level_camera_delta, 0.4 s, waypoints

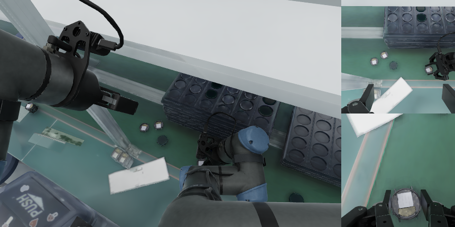R -3 813 284, -48 87 12, 24 0 97, 42. L -173 377 284, 21 89 40, 89 0 -46, 88. Camera 833, -13 84 53, 99 15 0

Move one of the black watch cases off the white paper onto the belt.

R469471514500499500513
